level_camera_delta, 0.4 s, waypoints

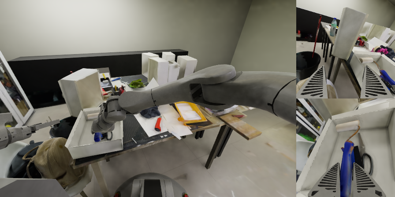R -288 513 502, -50 77 39, 85 35 40, 39. L -547 448 502, 19 40 89, 96 -28 -8, 113. Base. Camera 590, 0 50 87, 100 0 0

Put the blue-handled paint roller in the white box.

R500516500500500500461 L500500500499501500501 B500500500
